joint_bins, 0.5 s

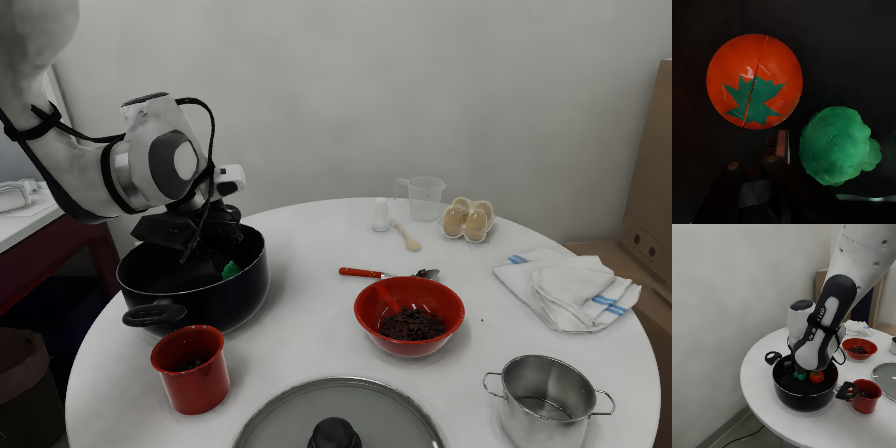R joints 25 50 -10 -108 -10 168 32, 633 162 34, 21 -9 -97, 7 100 -7, 73. Camera 148 -364 453, 77 47 -44, 49 -87 -7

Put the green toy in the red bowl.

129 128 127 128 128 127 129 97
